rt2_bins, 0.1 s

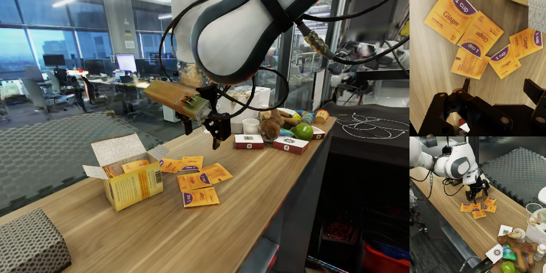R 704 18 96, 20 -22 -96, 98 1 20, 83. Camera 383 391 313, 59 -71 -38, -78 -63 -3

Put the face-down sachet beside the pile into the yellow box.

0 125 123 124 134 132 118 0
